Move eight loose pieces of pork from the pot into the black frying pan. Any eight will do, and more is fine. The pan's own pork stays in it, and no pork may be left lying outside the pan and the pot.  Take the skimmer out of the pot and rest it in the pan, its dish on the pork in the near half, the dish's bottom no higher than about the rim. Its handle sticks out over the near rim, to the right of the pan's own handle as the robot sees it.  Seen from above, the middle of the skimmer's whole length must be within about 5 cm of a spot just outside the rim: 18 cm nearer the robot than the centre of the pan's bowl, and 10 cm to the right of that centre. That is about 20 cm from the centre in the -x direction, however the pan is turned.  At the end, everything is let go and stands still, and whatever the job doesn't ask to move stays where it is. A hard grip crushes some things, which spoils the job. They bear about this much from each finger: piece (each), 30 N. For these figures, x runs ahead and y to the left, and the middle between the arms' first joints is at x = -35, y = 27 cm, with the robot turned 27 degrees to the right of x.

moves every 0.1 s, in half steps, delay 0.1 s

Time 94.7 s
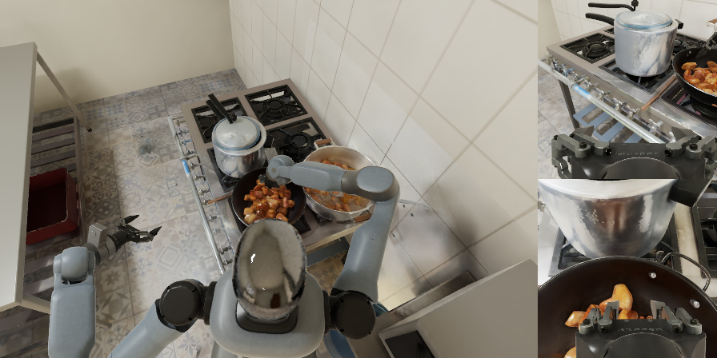C556 R510770436481589542591500541053e592668356 L398745370536558573590501456104e394715228

R593430484491490492500
R593432484490488493500
R599434488491490492500e475374436
R597430491491490490500
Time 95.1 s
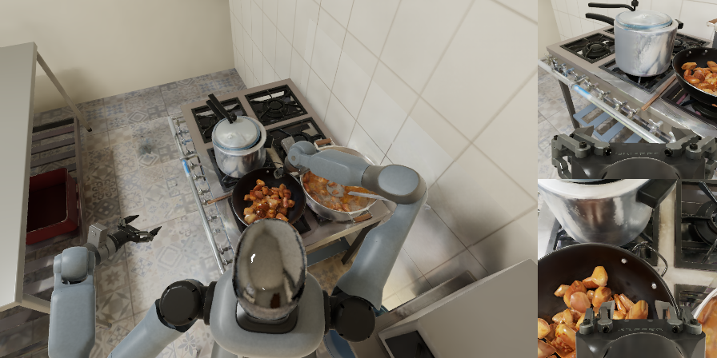C556 R525759432481592534587500549056e596653347 L398745370536558573590501456104e394715228

R607426494492488486500
R607430496492490486500e416408445
R605434495492490488500
R594462496493490490500
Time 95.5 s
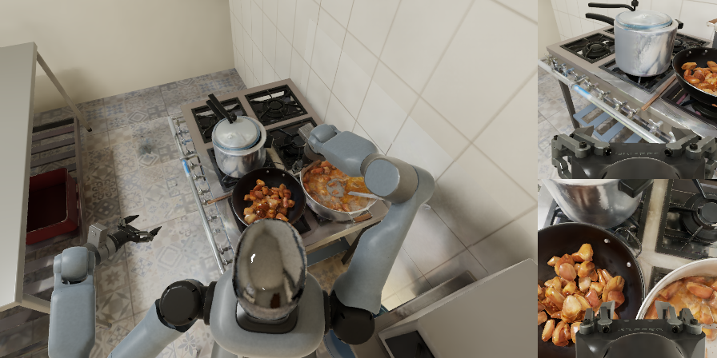C556 R544745428485596525582498558056e581630335 L398745370536558573590501456104e394715228

R584490495491494492500e483490492
R556504492494496495500e479494500
R559508496496494495500
R566514489492492494500
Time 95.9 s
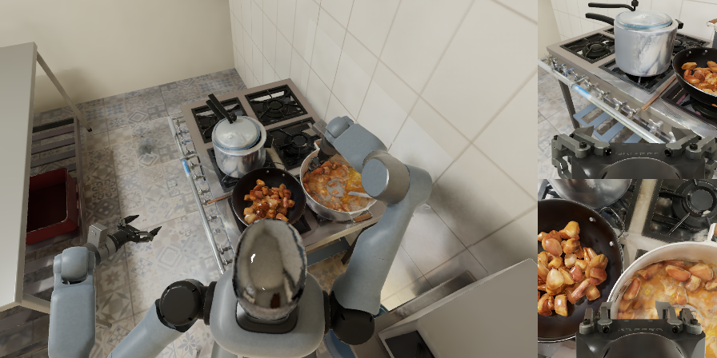C556 R558742427488597519577497563056e578627333 L398745370536558573590501456104e394715228

R559516494494496495500e494506508
R553516495494496495500e488504510
R563520488492494494500
R556518492494496495500
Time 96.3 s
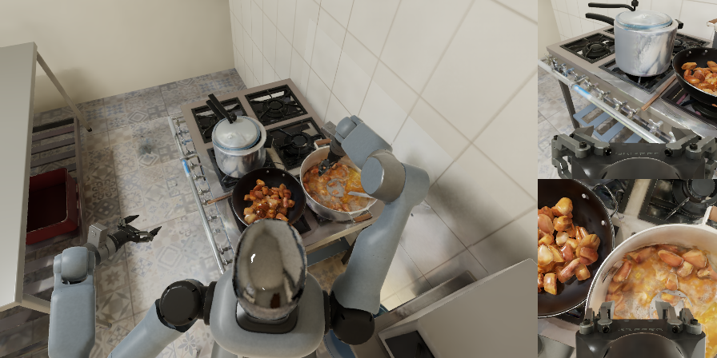C556 R570745425491599514574497568056e578628335 L398745370536558573590501456104e394715228

R556522492494496495500
R562524491494492495500
R556522492495496497500
R554522493495498497500e504514513
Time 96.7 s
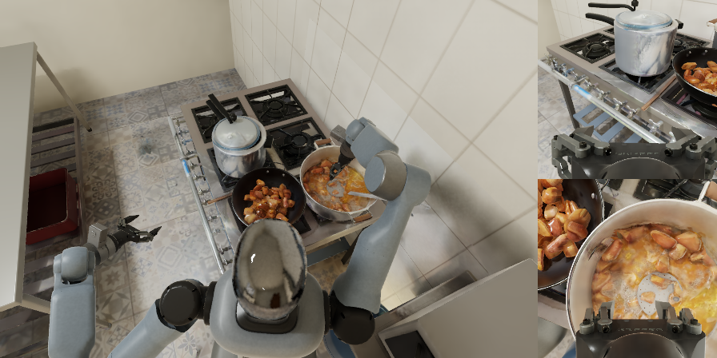C556 R581749423494599510570498571056e580631337 L398745370536558573590501456104e394715228

R562524491494494495500e504518515
R557522490494496493500
R554522491494496495500
R560528491495494497500
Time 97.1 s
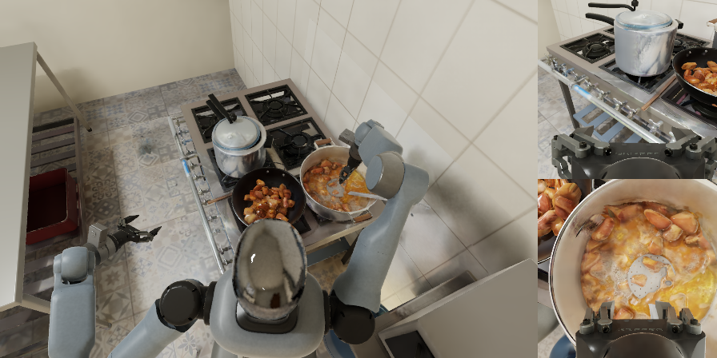C556 R592754421497600505566498575056e583635340 L398745370536558573590501456104e394715228

R554526491
R552524491497498497500
R552524493496496495500
R552526491495498497500
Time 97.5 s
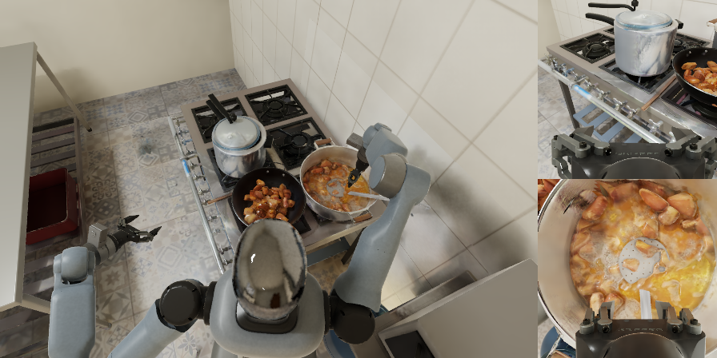C556 R602758420498600503564499577056e585638341 L398745370536558573590501456104e394715228

R529516494e522516504
R524514497e523512500
R520518498
R522520496499500498500
